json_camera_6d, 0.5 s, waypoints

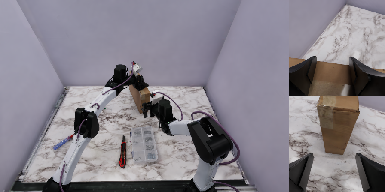R 30 64 896, -45 -46 77, 89 -32 33, 80. L -1 -95 954, 86 -21 46, 48 63 -61, 60. Camera 816, 2 -70 -71
{"right": {"position": [0.030, 0.064, 0.896], "rotation": [-0.099, -0.830, -0.549, 0.889, -0.321, 0.325], "gripper": 0.080}, "left": {"position": [-0.001, -0.095, 0.954], "rotation": [0.157, -0.748, -0.645, 0.478, 0.629, -0.614], "gripper": 0.060}}

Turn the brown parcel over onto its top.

{"right": {"position": [0.040, 0.041, 0.872], "rotation": [-0.026, -0.777, -0.629, 0.961, -0.192, 0.197], "gripper": 0.080}, "left": {"position": [-0.006, -0.088, 0.962], "rotation": [0.172, -0.766, -0.620, 0.494, 0.611, -0.618], "gripper": 0.060}}
